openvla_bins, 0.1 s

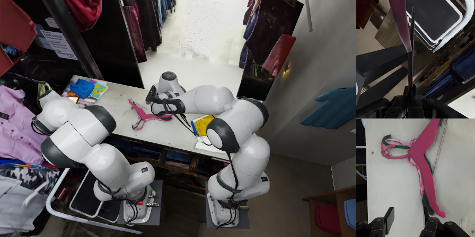R -105 -38 1210, -18 46 87, 30 -81 50, 49. L -517 122 1138, 28 67 69, -43 -56 71, 7. Camera 1184, -1 -50 -87

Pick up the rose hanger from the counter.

130 125 134 129 129 118 140 120 136 125 132 130 135 0
